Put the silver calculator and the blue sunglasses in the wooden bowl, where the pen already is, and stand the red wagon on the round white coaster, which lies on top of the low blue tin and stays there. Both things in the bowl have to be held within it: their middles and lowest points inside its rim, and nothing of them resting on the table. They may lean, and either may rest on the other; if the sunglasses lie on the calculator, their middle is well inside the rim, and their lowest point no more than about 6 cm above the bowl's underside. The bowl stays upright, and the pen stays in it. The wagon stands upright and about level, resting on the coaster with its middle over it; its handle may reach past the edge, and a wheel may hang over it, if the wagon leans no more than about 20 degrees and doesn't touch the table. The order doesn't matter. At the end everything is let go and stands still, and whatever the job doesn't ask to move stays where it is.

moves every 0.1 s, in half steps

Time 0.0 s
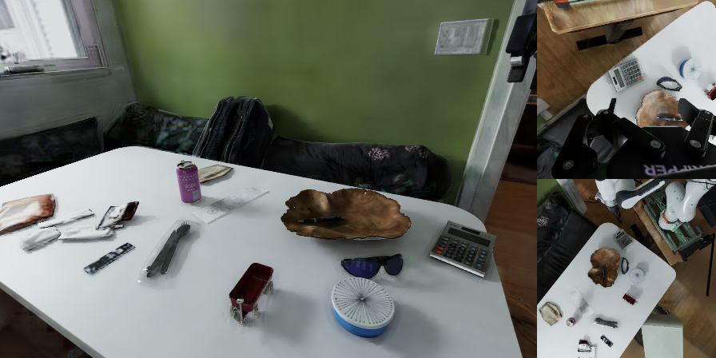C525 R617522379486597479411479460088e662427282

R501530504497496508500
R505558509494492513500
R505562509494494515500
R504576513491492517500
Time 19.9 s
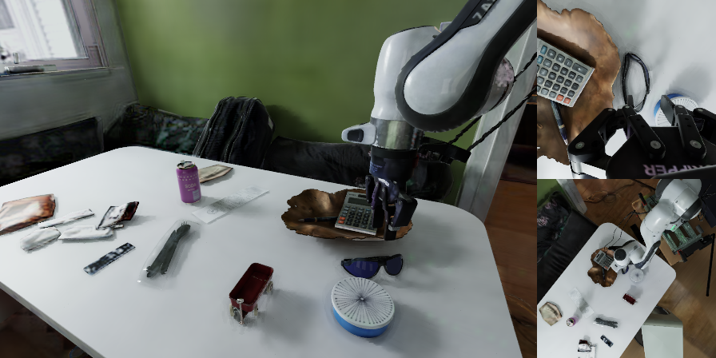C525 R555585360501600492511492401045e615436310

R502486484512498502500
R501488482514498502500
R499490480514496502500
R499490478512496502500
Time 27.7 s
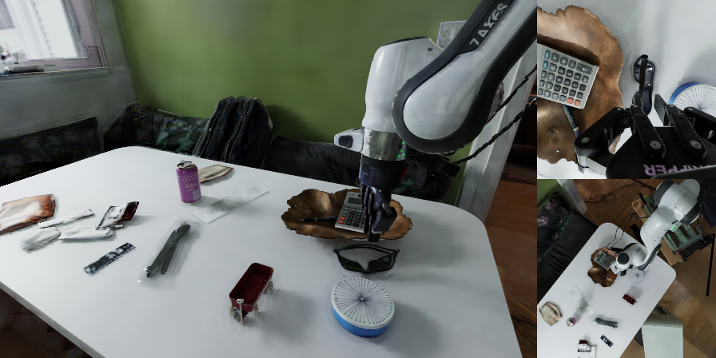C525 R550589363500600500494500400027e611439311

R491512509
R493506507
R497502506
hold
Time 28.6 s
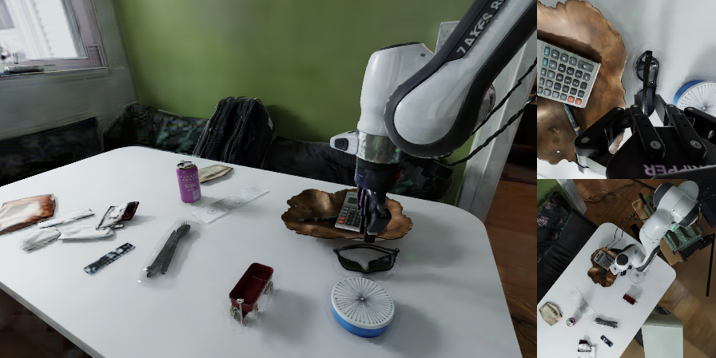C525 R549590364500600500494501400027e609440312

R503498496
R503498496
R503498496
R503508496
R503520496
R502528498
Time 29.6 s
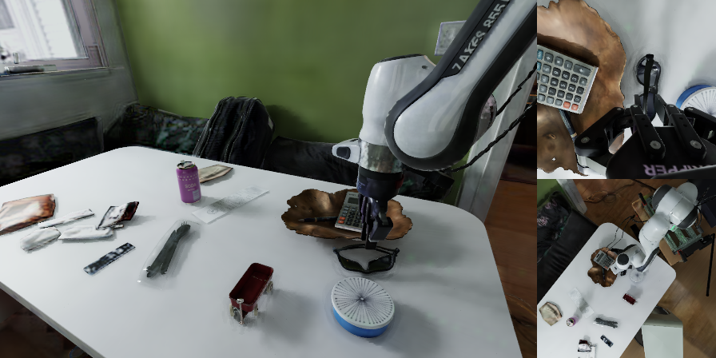C525 R550594364500600501494501400027e606442312

R494528501
R493522503
R493524503
R493524505
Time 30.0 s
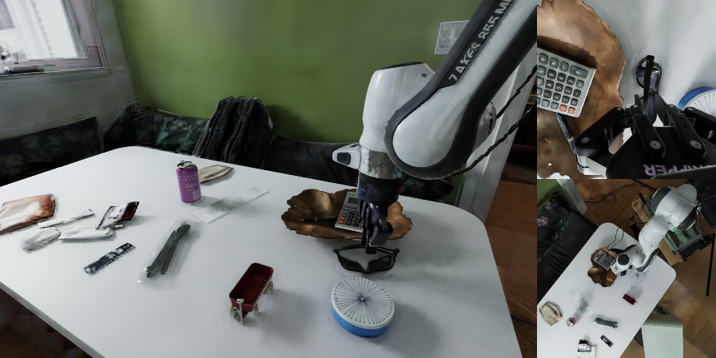C525 R550597363500600501494501400027e605443313

R491526505
R491522505
R491516507
R489512506
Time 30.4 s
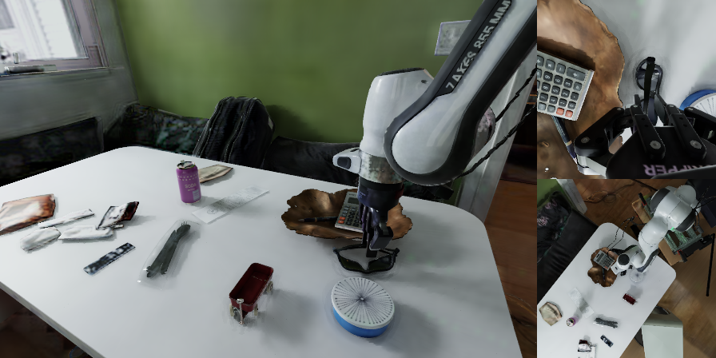C525 R550599363500600501494501400027e604444314

R489508506
R489508506
R489508505
R491508505498500500474
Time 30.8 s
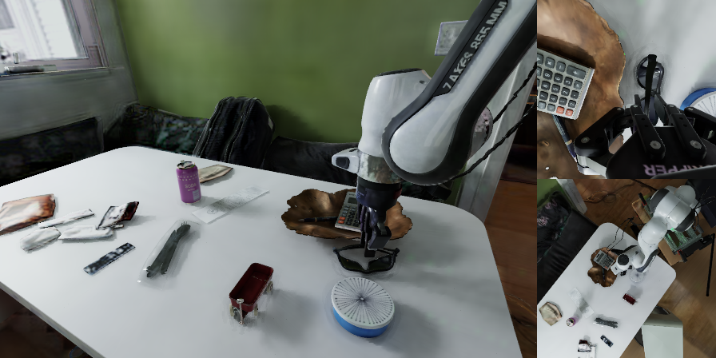C525 R549599364500600501494501400025e604445314

R495506503498500500474
R498504502498500498476
R500500500498500498486
R500498498498500498493
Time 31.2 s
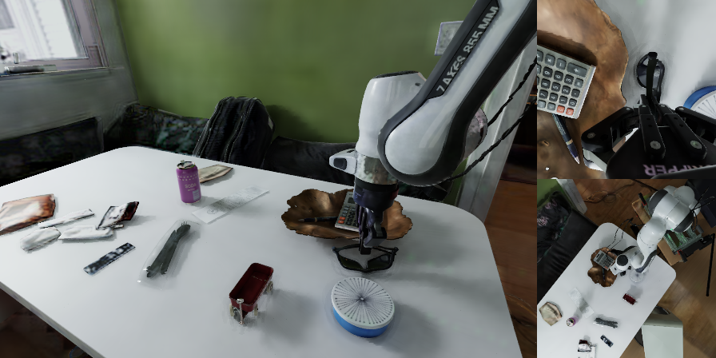C525 R548600365500600501494501400008e603446315

R503498496498500498493
R505498495498500498493
R505498495
R505498497
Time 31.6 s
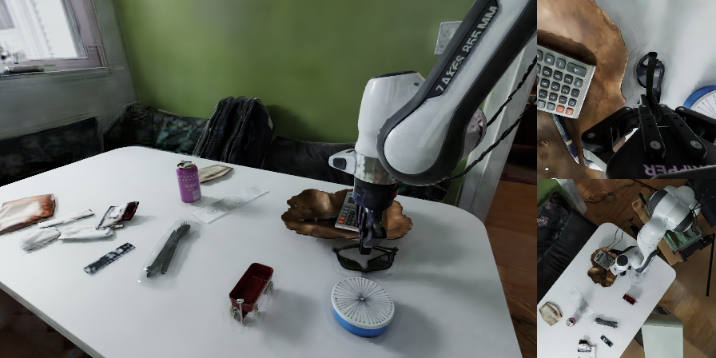C525 R548600364500600500494500400008e603446315

R505498497
R505498497
R504498499
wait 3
R502474498
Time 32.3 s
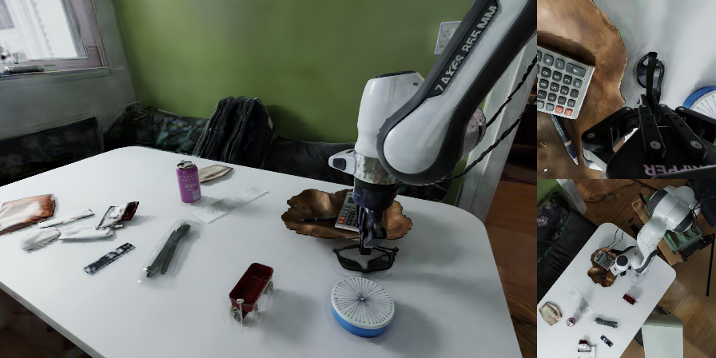C525 R549600364501600500495500400007e603445315

R503448496
R501422496
R499404496
R499402492
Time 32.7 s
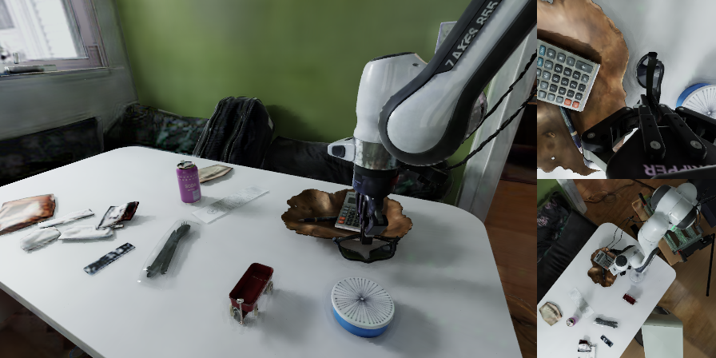C525 R548592365502600500495500400007e607442313

R502408488
R506436489
R506462489
R505482491
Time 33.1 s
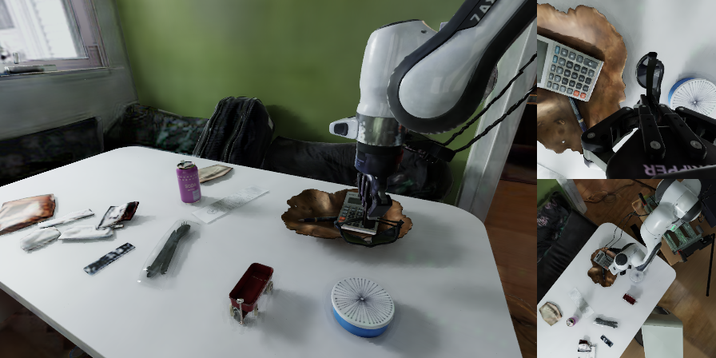C525 R549583364501600499495499400007e613437310

R503492492
R501494494
R499492496
R498492498
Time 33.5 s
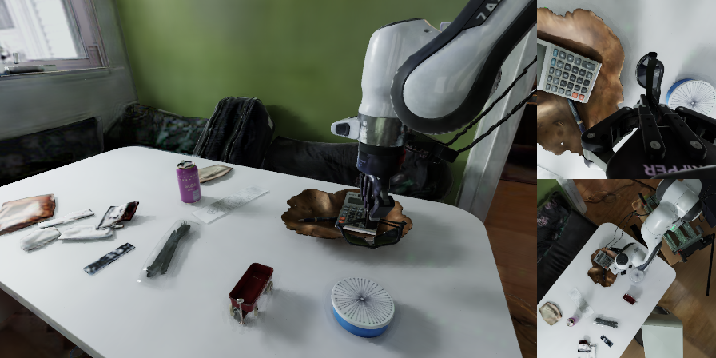C525 R549583363502600499494500400007e614437309

R498494502
R498496502
R499500504
R497502504
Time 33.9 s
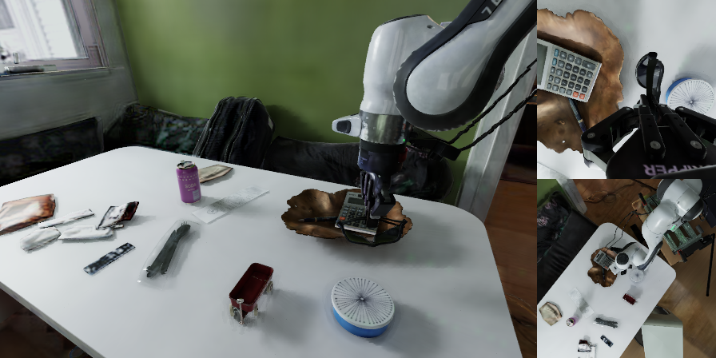C525 R549582363501600500494500400007e615436309

R497504504
R497504504
R498504502
R498504502
hold
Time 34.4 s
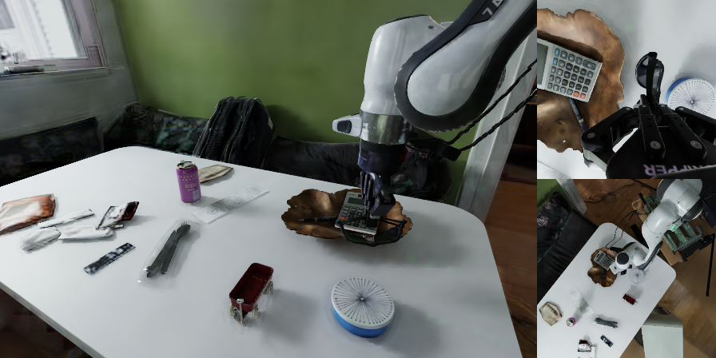C525 R549582363501600500494500400007e615436309

hold
hold
R502502531502510498493
R505502561505520497493
R505502561505520497493
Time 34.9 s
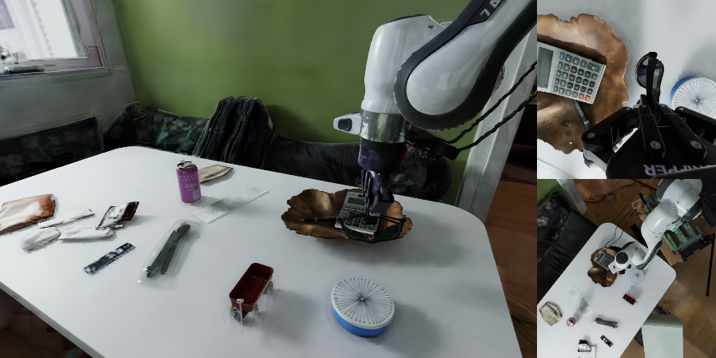C525 R550581366501600501489501401007e615437310

R503504579505524497493
R502506587505528495493
R502506585505526495493
R503506593505528493493
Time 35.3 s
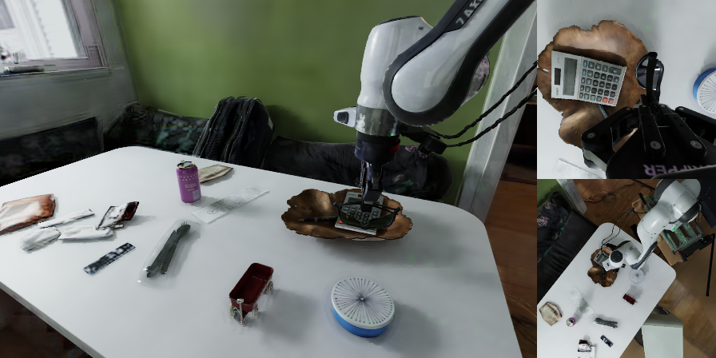C525 R551581378501600505477505403007e612438312

R504506596505532491493
R505506588503528490493
R506508584501528490493
R505510579501526490493
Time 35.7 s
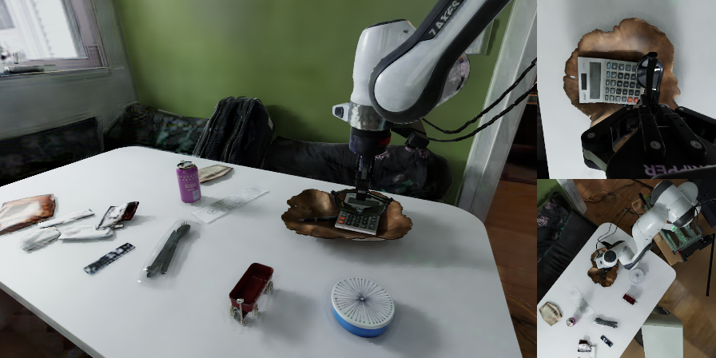C525 R552581390504600509463510408007e609441315

R504510559499520492493
R501516549499516492493
R502524541497514493493
R502532531497510493493
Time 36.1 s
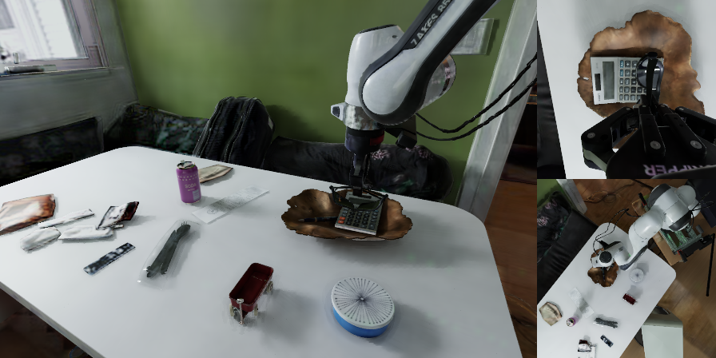C525 R552582397506599511456512411007e606445317

R501536522497508493493
R500534514495506495493
R497526510496504497493
R495522507
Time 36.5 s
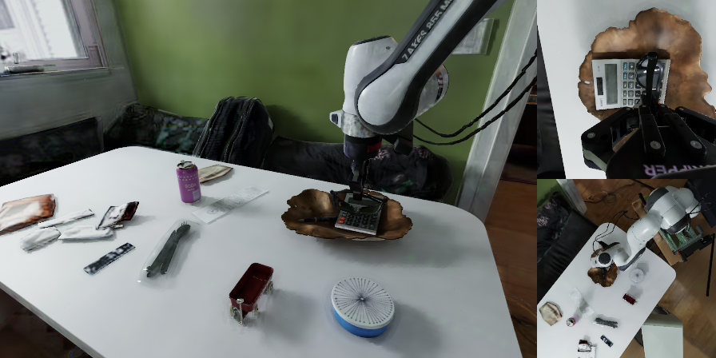C525 R554586398508599510455513412007e603447319

R493522507
R491524507
R491526507
R489526506
